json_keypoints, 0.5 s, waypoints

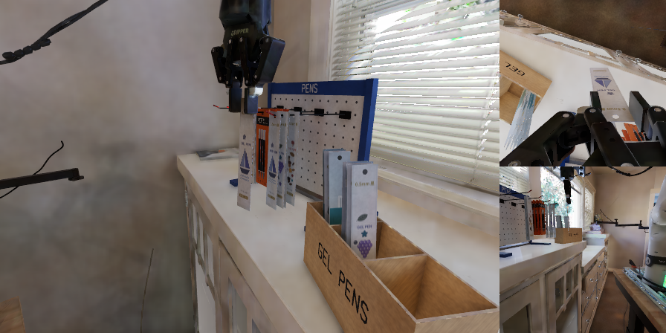R 447 -143 250, -5 0 -100, 2 100 0, 33. Camera 163 -463 272, 66 70 -27, 73 -68 0
{"arm": {"points": [453.4, -142.7, 369.5, 446.3, -169.4, 249.8, 447.4, -116.5, 249.6]}}

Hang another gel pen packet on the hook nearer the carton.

{"arm": {"points": [471.7, -123.2, 356.5, 466.9, -142.8, 236.7, 474.8, -105.0, 236.4]}}
